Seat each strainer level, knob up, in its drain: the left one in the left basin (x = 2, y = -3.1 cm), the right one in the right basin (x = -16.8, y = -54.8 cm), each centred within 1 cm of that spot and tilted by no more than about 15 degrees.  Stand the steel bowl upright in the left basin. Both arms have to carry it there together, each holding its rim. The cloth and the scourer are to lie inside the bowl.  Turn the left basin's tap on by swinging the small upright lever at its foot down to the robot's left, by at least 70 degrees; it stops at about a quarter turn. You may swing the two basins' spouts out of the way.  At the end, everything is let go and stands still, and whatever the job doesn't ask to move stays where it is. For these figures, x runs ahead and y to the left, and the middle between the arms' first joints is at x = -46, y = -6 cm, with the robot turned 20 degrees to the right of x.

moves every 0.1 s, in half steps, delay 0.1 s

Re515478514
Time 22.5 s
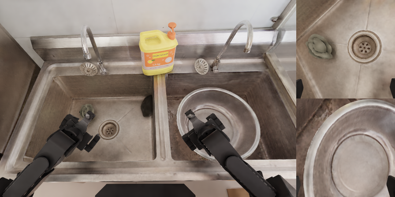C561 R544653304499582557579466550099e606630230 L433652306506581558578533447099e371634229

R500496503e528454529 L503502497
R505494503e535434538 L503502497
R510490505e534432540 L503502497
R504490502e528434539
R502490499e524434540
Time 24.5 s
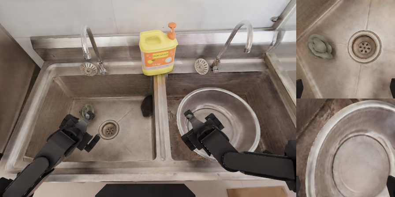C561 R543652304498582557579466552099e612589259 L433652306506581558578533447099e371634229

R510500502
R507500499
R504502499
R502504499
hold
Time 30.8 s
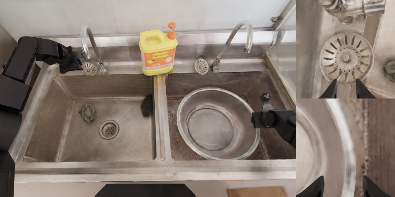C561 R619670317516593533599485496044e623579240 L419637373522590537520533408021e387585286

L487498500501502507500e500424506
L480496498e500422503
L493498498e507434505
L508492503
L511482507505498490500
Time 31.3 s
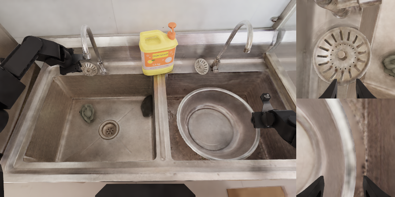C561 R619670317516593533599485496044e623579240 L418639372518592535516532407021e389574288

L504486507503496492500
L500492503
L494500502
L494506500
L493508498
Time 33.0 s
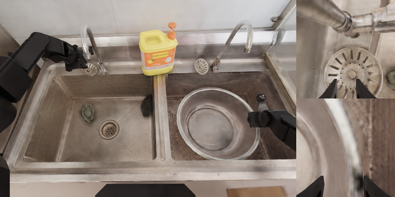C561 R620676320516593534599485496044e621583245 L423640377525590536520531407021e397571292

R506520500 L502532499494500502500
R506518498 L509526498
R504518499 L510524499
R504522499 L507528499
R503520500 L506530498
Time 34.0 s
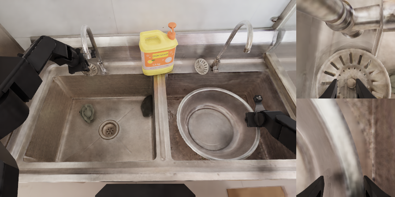C561 R621683323516593534599485495045e618587249 L423646379525591534521529407021e403573295

R501506492 L506518495
R499506493 L506518495
R500504494 L508516494
L506514495
L503506497
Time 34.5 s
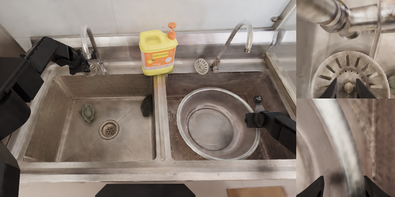C561 R621684322516593533599484496045e618587249 L423647378524591533520529406021e403574295

hold
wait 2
R500500500500500500495 L503500500500500500495
R500500500500500500495 L502500499500500500495
R500500500500500500490 L502500499500500500490
R500500500500500500490 L500500500500500500492
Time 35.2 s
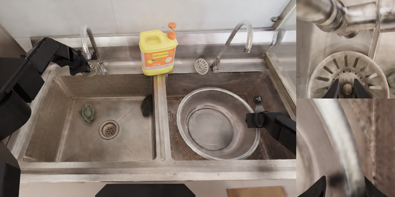C561 R621684322516593533599485496039e618587249 L423648378523591533520529406015e403574295

R500500500500500500490 L500500500500500500493
R500500500500500500490 L500500500500500500494
R500500500500500500495 L502500499500500500495
R502500499500500500495 L500500500500500500495
R502500499499500498495 L500500500500500500505
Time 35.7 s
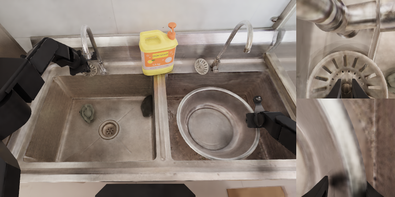C561 R621684322516593534599485496035e618587249 L423648378523592533520529406012e403574295

R502500499499500498505
hold
hold
R489498502 L497476490
R476498502 L495452478
R463498503 L502458456497510490500
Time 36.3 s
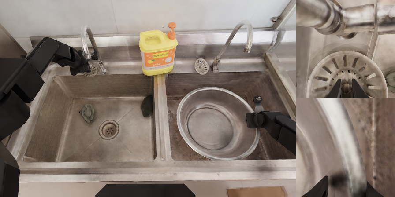C561 R621684322517593533599484495035e618587249 L423647376521592532520528406012e401574294

R457500505 L507478444494518484500
R454500508 L523506444493518482500
R450502509501494504500 L533528443491520484500
R448500510501494504500 L530546440489520483500
R458500509501494504500 L512534461494512492500
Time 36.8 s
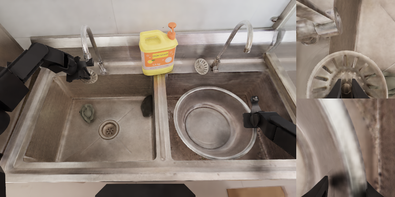C561 R617683322519593533598483492035e618587250 L427647364537590522510520403012e390575289

R461500510501494504500 L507532468495508494500
R461498510 L513538463495510491500
R455498509 L519550455494512490500
R458498512501494504500 L511544464495510494500
R458498512501494504500 L511538470496508493500
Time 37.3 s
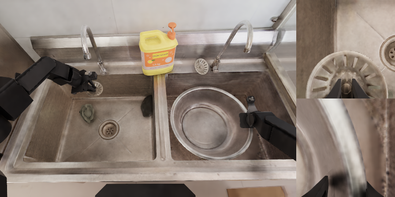C561 R613683322518593532598483493035e617588250 L432658353546588512502513401012e388582287

R459498511501494502500 L517540470498510491500
R455496512503494503500 L519552460497510490500
R458496512503494503500 L513546466495508494500
R468496512503494503500 L511544464495508494500
R477496510 L515542469496510493500
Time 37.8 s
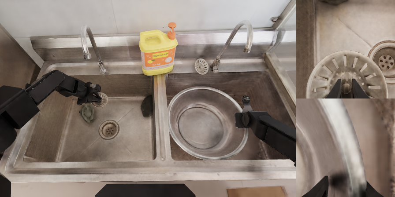C561 R608684322518593532598483493034e617588252 L436669346554584506496510401012e388589286

R482496510 L522550461497512490500
R482496510 L514544467495508494500
R484496509 L514544461493510495500
R485496507 L517544462495512491500
R487496506 L518552456494514490500
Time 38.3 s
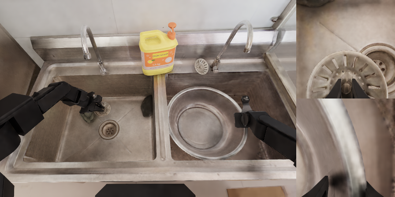C561 R608684322518593532598484493034e617589252 L438679338561579499489508401012e389594285

R485498505 L510544462493510495500
R487498503 L507542465493508495500
R487500503 L503540466494510490500
R487500503 L499550459492510491500
R487500503 L497542469493506498500
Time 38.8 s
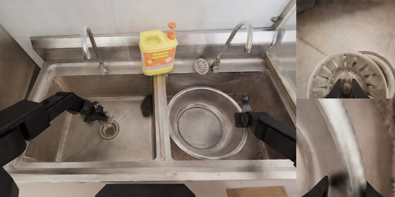C561 R608684322518593532598483494034e617589252 L442689328568573488479505402012e391600285

R487500503 L496538477496504501500
R487500503 L497530490499504498500
R489500502 L499530490497504497500
R489500502 L498532489
R489500502 L496530493
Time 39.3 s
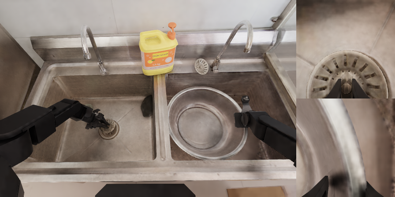C561 R608684322518593532598483494034e617589252 L442698322570570482474501403012e395605285

R489500502 L494520502
R489500502 L495518504501502502500
R487500503 L497518503
R489500502 L497520500
R489500502 L496520501
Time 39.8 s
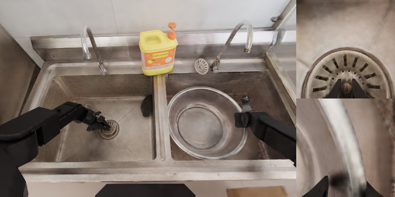C561 R608684322518593532598483494034e617589252 L442702321570569482473501404012e398608286

R489500502 L494518502
R487500503 L495512504
R487500503 L497504503
R487500503 L495502504
R489500502 L497500503
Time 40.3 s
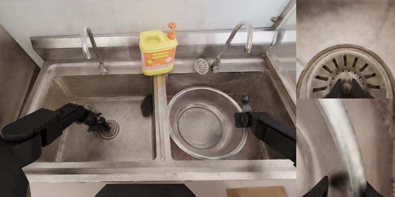C561 R608684323518593532598483494034e617589252 L442705321569570481473501404012e400610286

R487500503 L497502503
R489500502 L497500503
R489500502 L497500503
R489500502 L497500503
R489500502
R487500503
R489500502
R487500503 L500500503500500500515
R489500502 L500500503500500500515
R489500502 L501500502500500500511
R487500503
R489500502
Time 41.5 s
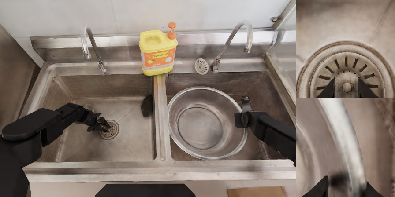C561 R608684323518593532598483494034e617589252 L441705321569570482474501404025e400610286

R489500502
R489500502
R489500502
R489500502
R489500502 L502486499
R489500502 L502474499
R489500502 L500462503
R489500502 L488454510
R489500502 L475446516
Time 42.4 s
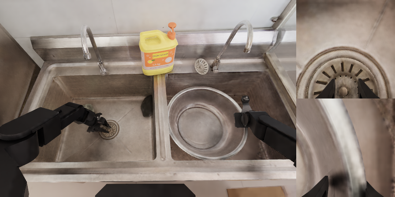C561 R608684323518593532598483494034e617589252 L441702320568571480472500404025e398608286

R489500502 L466440516
R489500502 L475458514
R489500502 L488480508
R489500502 L500494497
R489500502 L503496497
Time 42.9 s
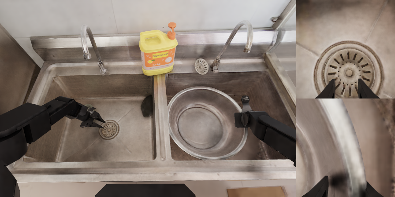C561 R608684323518593533598483494034e617589252 L436694323568571482473502404025e393602285

R489500502 L502496499
R487500503
R489500502
R489500502
R489500502
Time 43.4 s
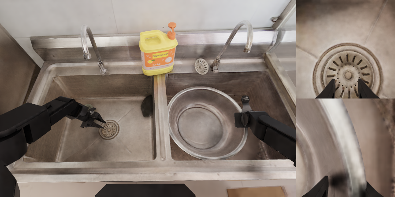C561 R608684323518593533598483494034e617589252 L437694323569570481472502404025e393602285

R489500502
R487500503
R489500502
R489500502
R489500502 L524472516489488502540
R489500502 L547444533478476505540
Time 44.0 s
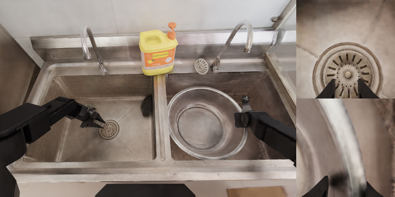C561 R608684323518593533598483494034e617589252 L437693322569570481475498403033e393601286

R487500503 L558424556481476506540
R489500502 L567416569484474503533
R489500502 L560430561484472506522
R489500502 L549444551482470507509
R489500502 L541462539487468509500
